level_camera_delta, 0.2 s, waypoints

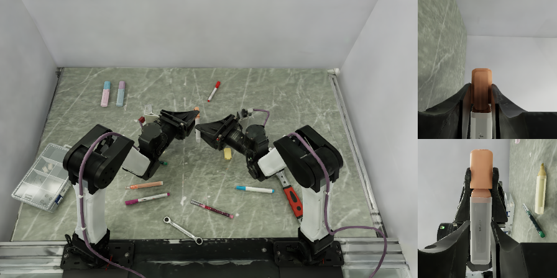R -3 821 541, -79 2 61, 1 100 -2, 23. L -26 823 595, 50 3 87, 1 -100 3, 23. Camera 950, 2 85 52, 100 -3 0

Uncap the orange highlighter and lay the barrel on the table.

R483507460498480499477 L474492523502484499477
